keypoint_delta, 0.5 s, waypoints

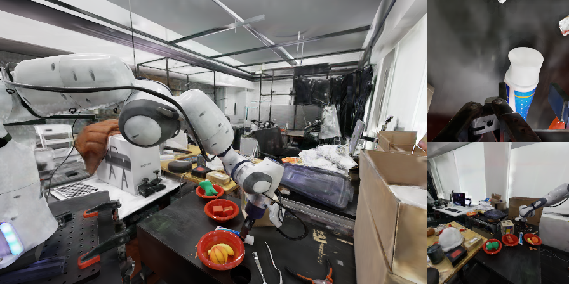R 125 527 612, -28 96 4, -47 -10 -87, 48. Camera 558, 0 20 98, 100 0 0

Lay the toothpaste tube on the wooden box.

R501508504508501506504502498
